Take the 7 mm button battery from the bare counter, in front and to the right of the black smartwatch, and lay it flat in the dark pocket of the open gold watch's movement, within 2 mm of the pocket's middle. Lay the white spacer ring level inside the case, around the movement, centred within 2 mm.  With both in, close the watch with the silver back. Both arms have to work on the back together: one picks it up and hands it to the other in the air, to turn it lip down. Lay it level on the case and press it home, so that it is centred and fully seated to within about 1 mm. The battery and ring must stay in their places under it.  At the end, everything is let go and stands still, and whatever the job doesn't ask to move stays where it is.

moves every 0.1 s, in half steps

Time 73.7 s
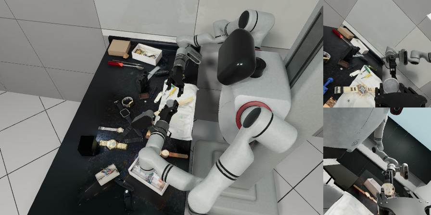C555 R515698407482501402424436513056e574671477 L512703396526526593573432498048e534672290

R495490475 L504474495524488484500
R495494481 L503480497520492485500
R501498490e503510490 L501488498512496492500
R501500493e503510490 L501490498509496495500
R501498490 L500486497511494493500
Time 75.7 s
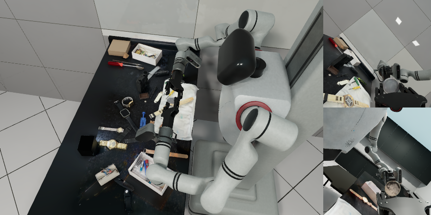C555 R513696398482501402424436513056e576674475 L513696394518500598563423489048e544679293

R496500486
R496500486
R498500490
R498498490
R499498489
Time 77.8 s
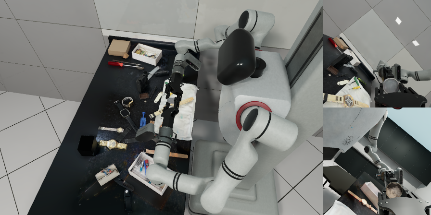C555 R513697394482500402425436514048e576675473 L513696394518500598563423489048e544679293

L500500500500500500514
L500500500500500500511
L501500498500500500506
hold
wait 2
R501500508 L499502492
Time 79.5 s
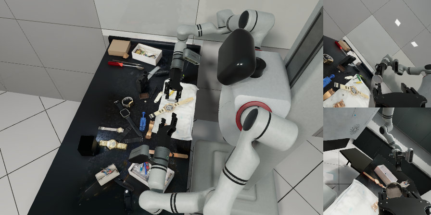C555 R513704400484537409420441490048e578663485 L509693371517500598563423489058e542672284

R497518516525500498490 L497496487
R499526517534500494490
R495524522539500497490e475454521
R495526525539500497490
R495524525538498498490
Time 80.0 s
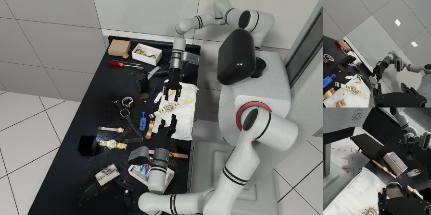C555 R512710405487565425417452473048e571652490 L508693370517500598563423489058e542672284

R497526526538498495490
R496524523539498497490
R495522522539498497490
R492520522539496497490
R494522523539496497490
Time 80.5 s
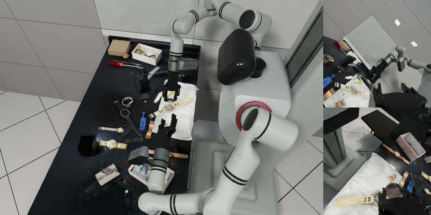C555 R512716410491585449414468461048e558640489 L508692370517500598563423489058e542672284

R496522520538496495490
R497522519538498495490
R499522517538498495490
R499522517538496495490
R497524516535496496490
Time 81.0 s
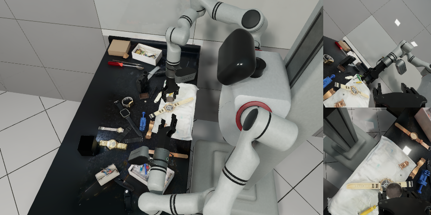C555 R511723416497599484413490452048e540634476 L508692370517500598563423489058e542672284

R498524512529496496490e454508440
R501520508522498495490e469512453
R503518503511498496490
R502516501
R500516503503500500490
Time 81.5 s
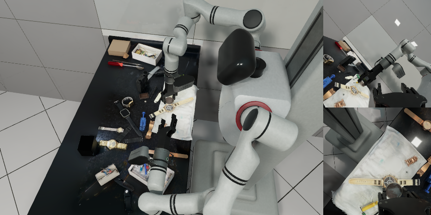C555 R511727418500600497414498450048e533635467 L508692370517500598563423489058e542672284

R502516501
R503516500503500500490
R502516501
R502512501
R500506500
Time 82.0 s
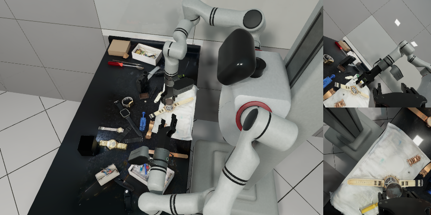C555 R511730418499600499414499450048e533637466 L508692370517500598563423489058e542672284

hold
hold
hold
R503508497
R502514494
R502512494
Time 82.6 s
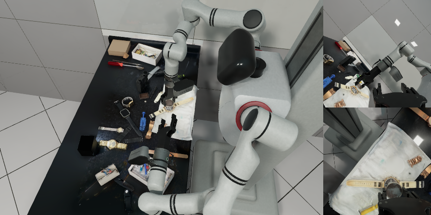C555 R511732417499600499414499450048e533638465 L508692370517500598563423489058e542672284

R502514494501502498490
R503516497
R501516496
R500518497
R503518500
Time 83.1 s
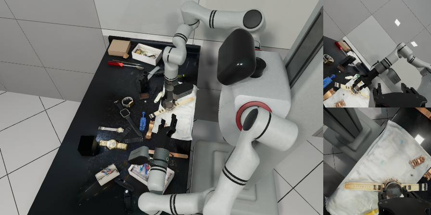C555 R511736417500600500413500450048e532641463 L508692370517500598563423489058e542672284

R502516501
R500512500
R500508500
R503506500
R502506501
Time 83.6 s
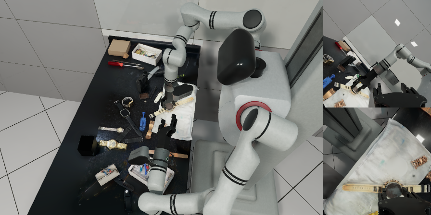C555 R511738417500600500413500450048e533642463 L508692370517500598563423489058e542672284

R502506501
R503506500
R501506498
R500506500
R500506500
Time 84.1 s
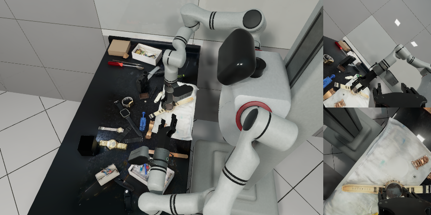C555 R511739416500600500413500450048e533643463 L508692370517500598563423489058e542672284

R502506501
R502506501
R500500500
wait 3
R500500500500500500514
R500500500500500500509
R500500500500500500505
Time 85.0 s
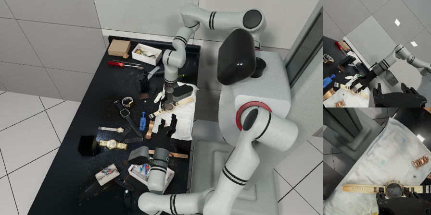C555 R511740416500600500413500450056e533642463 L508692370517500598563423489058e542672284

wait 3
R500494500
R500486500
R496466507
R490452515
R487446518
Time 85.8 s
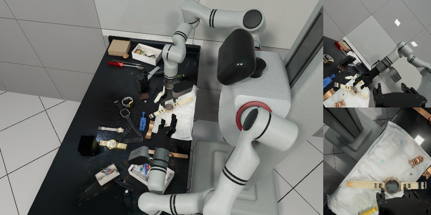C555 R511733418500600499413500450056e532639465 L508692370517500598563423489058e542672284

R487446518
R493466512
R495488506
hold
hold
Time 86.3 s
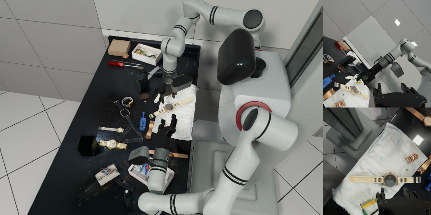C555 R509727419500600500413500450056e533635466 L508692370517500598563423489058e542672284

hold
hold
hold
hold
hold
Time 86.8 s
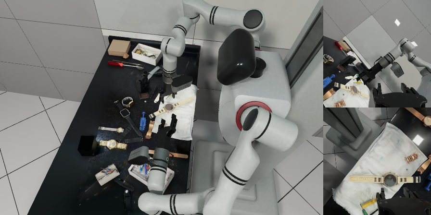C555 R509727419500600500413500450056e533635466 L508692370517500598563423489058e542672284

hold
hold
hold
hold
hold
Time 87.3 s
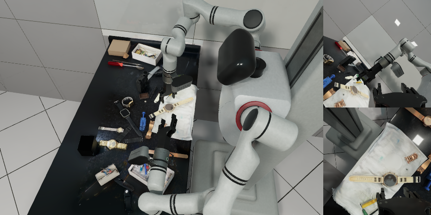C555 R509727419500600500413500450056e533635466 L508692370517500598563423489058e542672284

done
